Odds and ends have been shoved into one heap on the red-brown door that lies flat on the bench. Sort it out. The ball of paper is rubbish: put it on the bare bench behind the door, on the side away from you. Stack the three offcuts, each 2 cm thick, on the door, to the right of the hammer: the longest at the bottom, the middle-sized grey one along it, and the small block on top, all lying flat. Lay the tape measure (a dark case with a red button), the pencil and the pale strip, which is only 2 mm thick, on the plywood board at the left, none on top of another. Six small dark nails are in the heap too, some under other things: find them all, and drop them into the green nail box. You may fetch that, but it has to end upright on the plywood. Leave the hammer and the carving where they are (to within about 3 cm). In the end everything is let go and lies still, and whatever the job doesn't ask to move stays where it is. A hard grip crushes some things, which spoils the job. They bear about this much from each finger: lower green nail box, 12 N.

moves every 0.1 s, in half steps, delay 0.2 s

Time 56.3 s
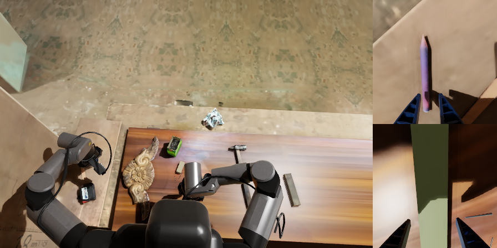C565 R511817298499600495410501544052e571718296 L390819339500600498432499427020e384717284

R500508494500500500460 L590392491489480464495
R498502496500500500462 L612414482485476457500
R498502496500500500467 L620428478483472453500
R507484492500500500466 L623434475479472452500
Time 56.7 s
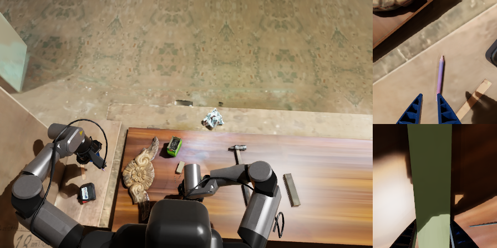C565 R511819298499600495410501545034e571720296 L406797336523597490443505418016e382709281

R516466490500498500466 L621438471476474452500
R514452499 L622440474474476453500
R505448504 L619442471472478454500
R499468504 L595452477478482465500
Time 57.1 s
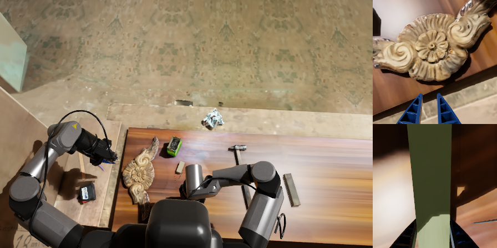C565 R513814296499600494410502544034e573717296 L431784330557580483463506407016e381709281

R499488504 L570466484483488474500
L535480494493494486500e497514497
L513494501e497510497
L503496503
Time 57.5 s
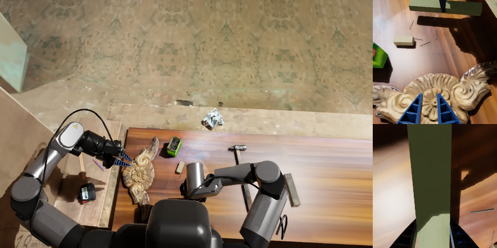C565 R513810296499600495410501544034e574714296 L446777326573565479473500404016e381711281

L502496504
L502496504
L502496504
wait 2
R513478503 L524512494502500510500
R526456510500498500490 L544524486504502520500
R570460530500490500490 L573538471509506532500
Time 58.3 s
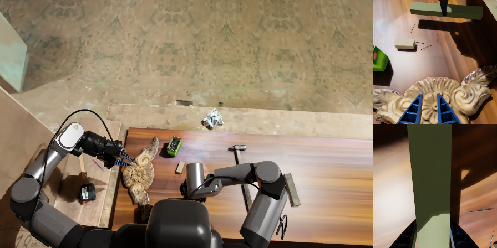C565 R514808296499600495410502544034e577712294 L448778326572567481474500403016e381712281

R606474543500484500490 L594552466511506542500
R629490547500488500490 L611554456513508543500
R632500544499488502490 L611556456513510546500
R637504541499488502490 L611554456513510546500
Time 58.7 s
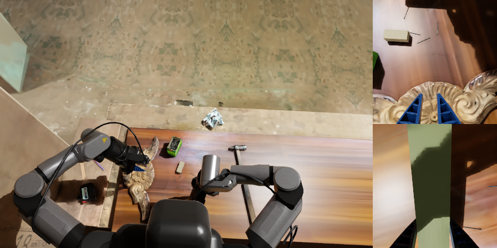C565 R533802304499600495405501532034e589706285 L465788320550586485474498403016e390710288

R637504538500488500490 L611554459513510546500e649520591
R638504528498486499490 L604558461513512546500e673532575
R639504521498486499490 L605558462511510545500
R642504511500486500490e537502437 L575550473508506534500
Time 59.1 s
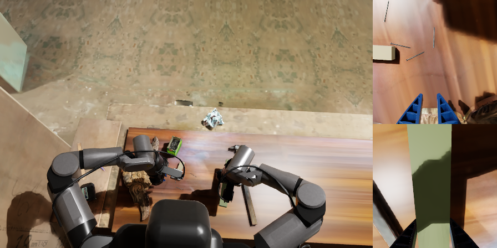C565 R560802312500600495402501518034e601703272 L487801312517598491471497404016e414711303

R643504501499484502490e533502438 L547544483506504521500
R644506485499484502490 L517526496502502510500
R642504478500484500490 L505508497
R639508473498484499490
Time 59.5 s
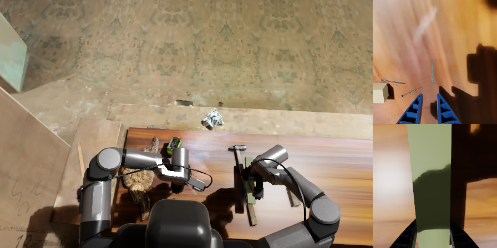C565 R588802313499600495400499502034e607702261 L498809308500600495468495405016e438715308

R636512473498484499490 Le506482500
R599526478498490499490 Le507480501
R564538485498498499490 L497500503
R525528490
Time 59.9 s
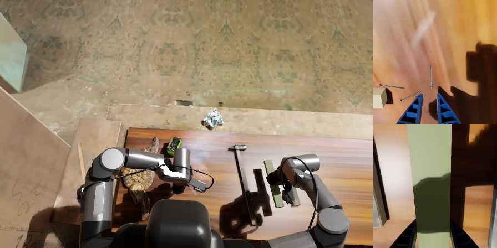C565 R614804309501600495401500489034e610702255 L498809308500600495468495405016e440715308

R509512492
R500504497
R500504497
R500504497
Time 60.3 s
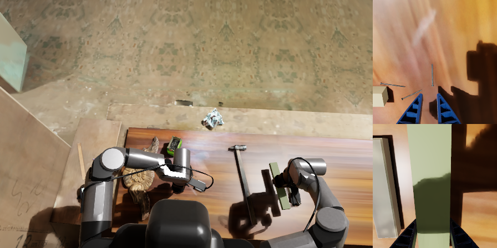C565 R617807308501600495401500489034e610703255 L498809308500600495468495405016e440714308

hold
hold
hold
hold
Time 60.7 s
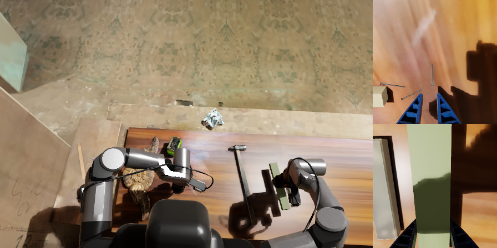C565 R617807308500600494401500489034e610704255 L498809308500600495468495405016e440715308

R502494501500500503507 L498522496500498500500
R502488501 L498542493500494500500
R503530500 L495558490
R502574501 L498562493
R498576493 L497546495
R501552493 L497528495
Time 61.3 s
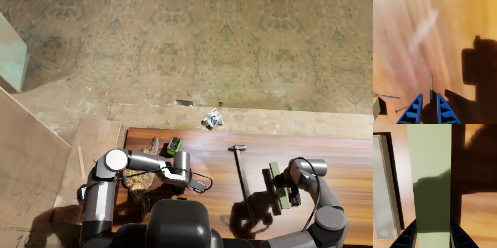C565 R617813309499600495401499489034e610706256 L498819308500600495471496405016e442718308

R501524498 L498512499500500500495
R500508497 L500506497500500500495
R500500500500498500514 L498502499500500500495
R500498500500498500514 L498502499500500500495
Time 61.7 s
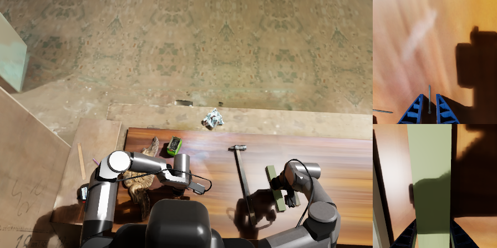C565 R617820308499600494401499489034e609710259 L498822307500600495471495404012e442721308

R500498500500498500509 L498502499500500500495
L498502499500500500495
hold
hold
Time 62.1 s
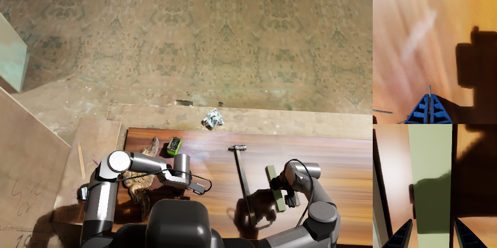C565 R617820308499600494401499488048e609710259 L498822307500600495471495405002e442721308

L499484502
L499466502
L502450504502500501507
L503446503
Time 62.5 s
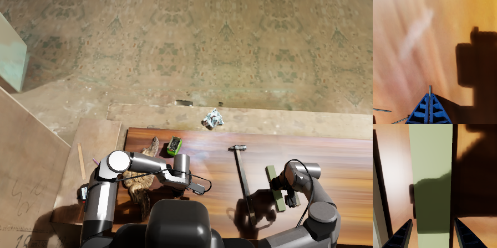C565 R617820308499600494401499488048e609710259 L498820307500600495471495405002e442720308

L503466503e490488502
L502488504e492500501
hold
hold
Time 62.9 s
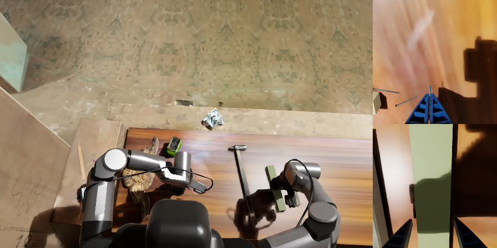C565 R617820308499600494401499488048e609710259 L498813307499600495470495405002e441716308

hold
R500478500 L499474504
R500454503 L499450507501502498500
R524436503503502500509 L496442550510524495500
R545430500503502500509 L490448587515544495500
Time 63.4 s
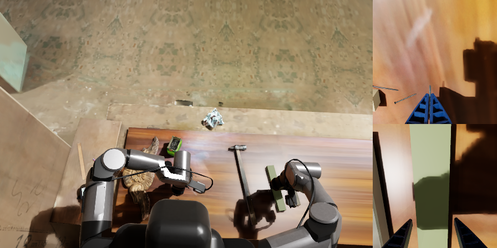C565 R617815308499600494401498488048e609708258 L498809307500600495470495405002e439715308

R580462494 L485470614520550496500
R600496492501502498495 L486488621521556494500
R580526485500504497495 L482498623521556497500
R545538489 L478500622523554499500
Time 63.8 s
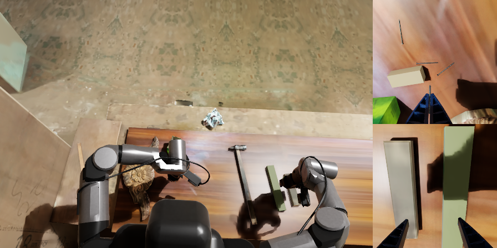C565 R631807307499600495401499487054e610706256 L496802328504600507435508424002e435710308

R515528492 L480500616523552501500
R505512494 L480502613521552503500
R501504498 L487506584517538502500
R501504498 L489512557513524501500e493528499
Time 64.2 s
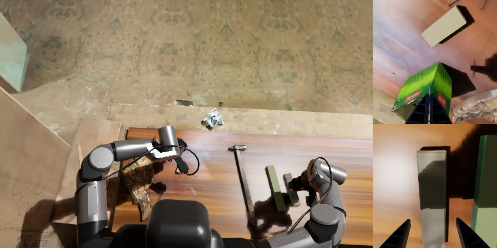C565 R636811306500600496401500488052e610709257 L492802353510597521410518460002e432712308

R501504498 L495510527504512501500e496522499
R500504497 L500508506
L505502497498500499514
L503502497500500500514
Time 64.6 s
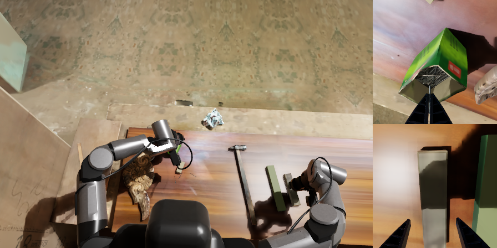C565 R637812306500600496401499488052e609710258 L490804361511596525407519470002e431715308

L503500497500500500509
hold
hold
hold
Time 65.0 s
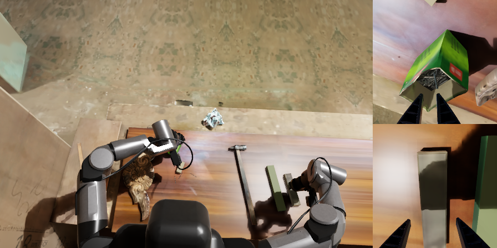C565 R637812306500600495401499488052e609710258 L490804360511596525407519470015e431715308

R498522499 L503490479496504502500
R498544499497500500500 L503480457492506503500
R500544494 L506480423486510507500
R500534497 L506490393484512510500
R503518497500502500460 L508496376479516511500
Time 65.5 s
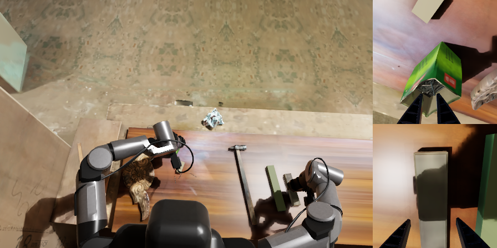C565 R636818306500600494401499488052e609713260 L491802351509598518405514473015e431713308

R501506498500500500460 L506496375478516510500
R503498500500500500463 L508508382479514508500e510508501
R502498501500500500467 L508520385479514508500
R502482501500500500467 L505540425485510505500
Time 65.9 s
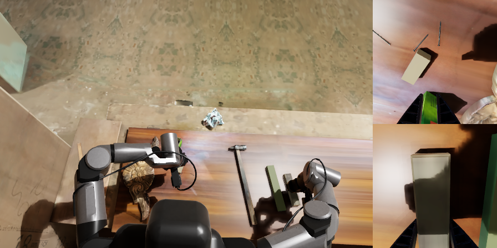C565 R636820305500600494401499489034e608715260 L492802325503600503402503481015e431712308

R502464501500500500467 L502550467493504502500
R503448505 L498534493
R502444507 L498512496
R501466508 Le507486501
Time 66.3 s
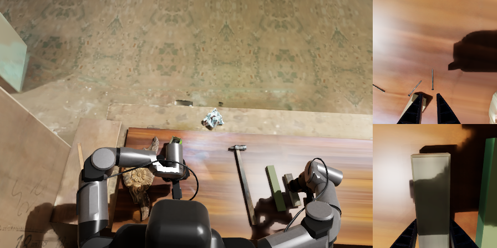C565 R636815305499600493401499489034e609713259 L493810315500600495401500486015e433716308

R502486507 Le507486501
R500496503 L499498504
R500496503
R500498503
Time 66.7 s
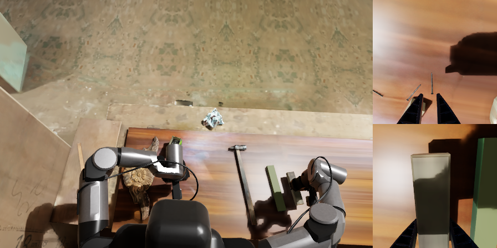C565 R636811305499600494401499489034e609710258 L493810315501600495401500486015e434715308

R500498503
hold
hold
hold
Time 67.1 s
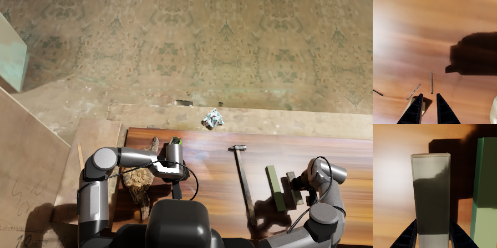C565 R636811305499600494401499489034e609709258 L493810315501600495401500486015e434716308

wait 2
R494472500500500500507 L497520503502500501496
R487446502 L496542505500498503500
R440454514 L494558498
R392478520 L497562495
R398524516503494503500 L498546493
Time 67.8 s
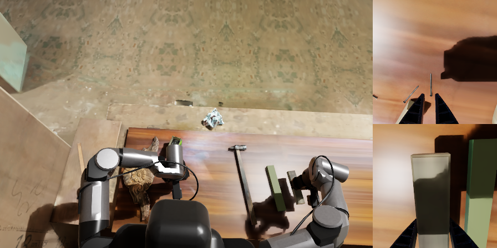C565 R632804306501600494400500491034e610706256 L492816317500600496401499484012e435718308

R433556510 L501528493
R470560495 L501512496500500500495
R487548494 L501506496500500500495
R502526494 L501504496500500500495
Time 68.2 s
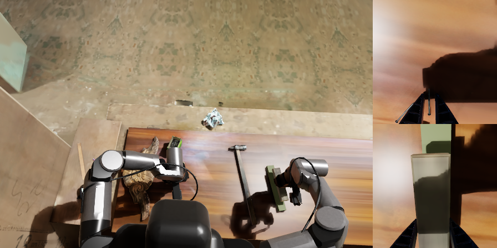C565 R616811309499600496401499489034e610705256 L492822316499600496401499484008e436722308

R500512494 L500502497
R500504497498500499514 L501502496
R500504497498500499514 L501502496
R497504497500500500509 L500486497
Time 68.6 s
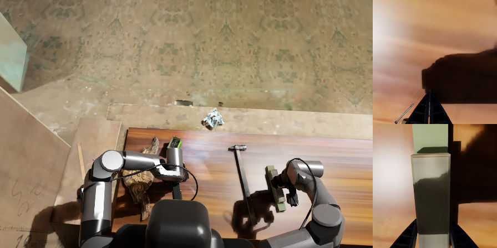C565 R617814309500600495401500489038e610707257 L492822316500600496401499484002e436722308

L500468497
L502450504
R503500497 L503446505
L502466504
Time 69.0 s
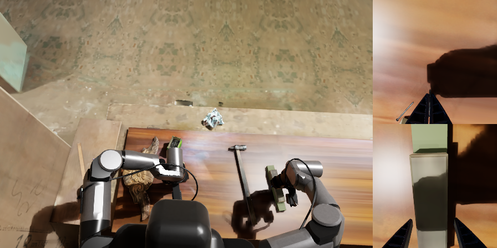C565 R617814309500600495401499489047e610707257 L492818315499600495401498484002e436720308

L500486506
L499496504
L499496504
L500496503
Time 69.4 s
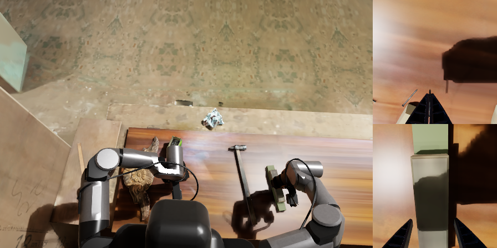C565 R617814308500600495401500489047e610707257 L492814315499600496401499484002e435717308

L500496503
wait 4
R499474502 L499474504
R500448503 L499450507
R481430510501518508495 L502446552512502495500
R458428508498538517495 L499454589521504492500
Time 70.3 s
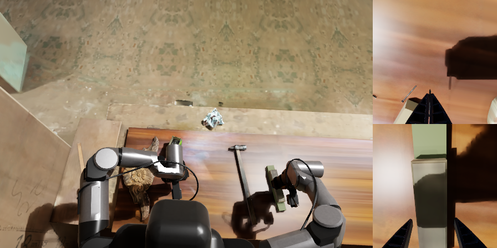C565 R617810307500600494401499489047e610705256 L492808316499600496401498484002e434714308

R444442509497550524494 L496474616524504491500
R438456510496558529494 L498490626525504490500
R438466504493560529494 L495502624525502490500
R438468504493560526494 L489506618524500491500
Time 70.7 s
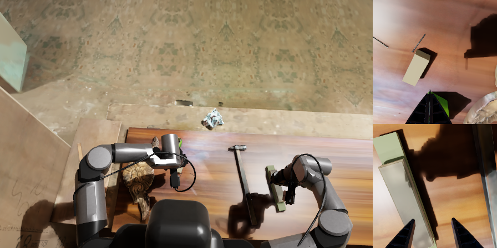C565 R605798308481598494405483526039e610701252 L492802338506599512401508488002e431711308

R435472501489558528494 L491512588517500493500
R435472501486558531494 L495516560511502496500e500530500
R436472500481556531494 L499516526e500526500
R436472500478554531494 L500512503
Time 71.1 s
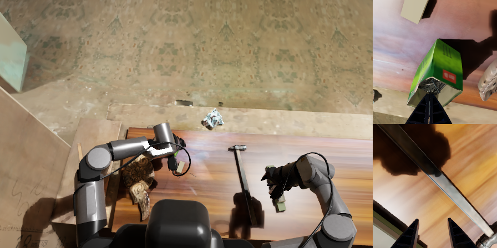C565 R591792309459591500431469566030e611699249 L491803358511596525401514491002e430713308

R435472498475552531494 L503506497500500500515
R438472498474552533494 L503506497500500500515
R436472500472552534494 L503506497500500500510
R436474497471550533494 L501506496
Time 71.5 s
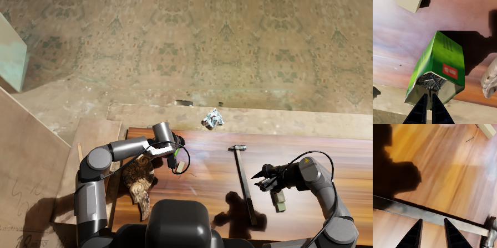C565 R577785309439579505471472592022e611698247 L491804359511596526401514490014e430716308

R439476497471546533500 L500504497
R440476498470546535500
R454482497476536527500
R467488495484524518500
